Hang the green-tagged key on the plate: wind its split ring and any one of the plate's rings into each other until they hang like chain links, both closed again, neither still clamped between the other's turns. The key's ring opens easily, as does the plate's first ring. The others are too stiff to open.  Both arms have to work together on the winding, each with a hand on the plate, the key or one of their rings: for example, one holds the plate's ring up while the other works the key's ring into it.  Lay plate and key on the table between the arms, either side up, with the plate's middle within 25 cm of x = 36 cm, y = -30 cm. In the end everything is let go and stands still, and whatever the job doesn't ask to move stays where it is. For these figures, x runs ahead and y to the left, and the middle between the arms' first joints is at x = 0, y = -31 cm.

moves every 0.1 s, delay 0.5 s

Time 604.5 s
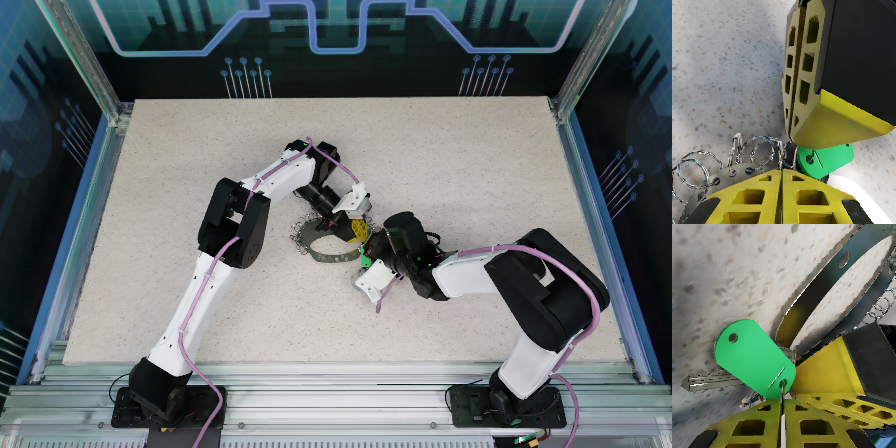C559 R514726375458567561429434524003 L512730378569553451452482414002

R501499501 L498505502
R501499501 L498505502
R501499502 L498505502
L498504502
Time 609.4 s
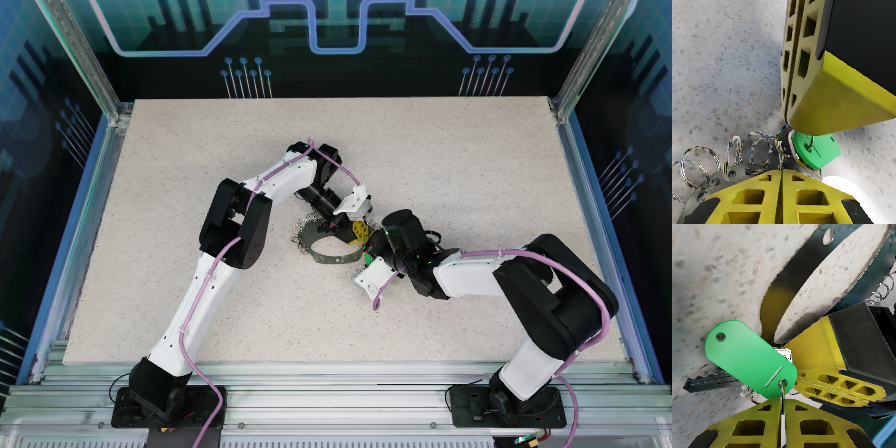C559 R515724375463568563429436527003 L513731377569552450451482415002

L500497500
L500498500
L500498501
L500498500
L500498500
L500498500
R499501500 L500498501
R499501499 L500498501
R499502498 L500498500
R498503498 L500498500
R498504498 L500498500
R498504498
R498504499 L501498500
R498502499 L501498499
R498501499 L501498499
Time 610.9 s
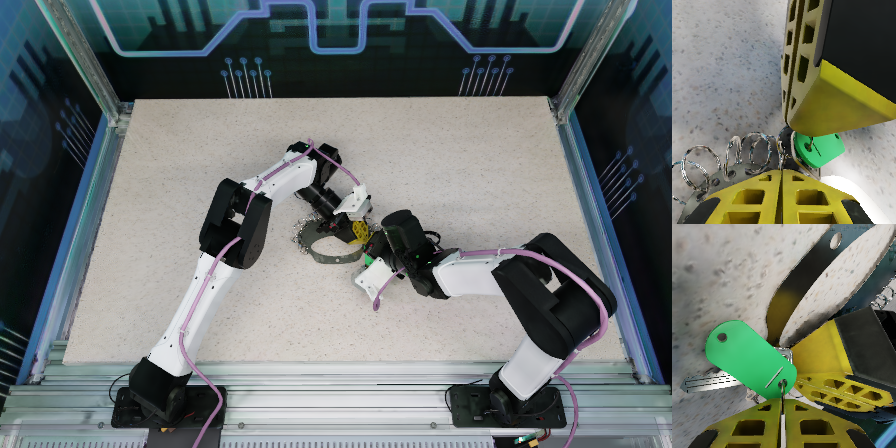C559 R516725375463569562428436528003 L513731377569552450451483414002

R498500499
R498499499
hold
hold
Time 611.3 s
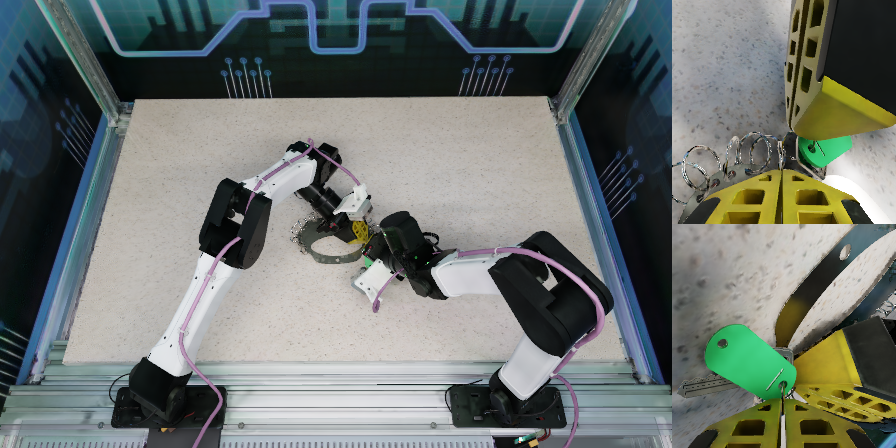C559 R515726374463570561427437528003 L513731377569553450451483414002

hold
R502502499
R503503498
R503503498
R502502499
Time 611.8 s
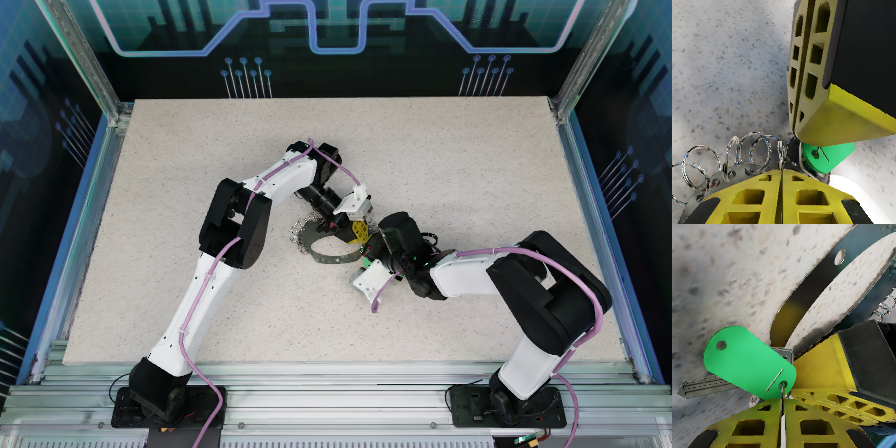C559 R514726374463569562428437527003 L513731377569553450451483414002

hold
hold
hold
R501500501
